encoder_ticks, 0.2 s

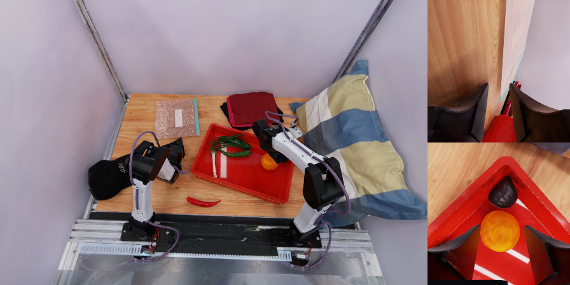R joints 25 100 75 -59 43 82, 341 -248 113, 36 -59 -72, -86 -51 -1, 65. L joints -19 117 32 60 -31 -104, 434 216 22, 90 23 -37, 36 9 93, 32. Camera -166 32 995, 53 1 -85, 3 -100 1
2328,3185,2905,1379,2540,2979,65,1833,3378,2410,2728,1700,867,32

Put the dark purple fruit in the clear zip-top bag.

2328,3191,2910,1371,2554,2980,66,1833,3378,2410,2728,1700,868,32
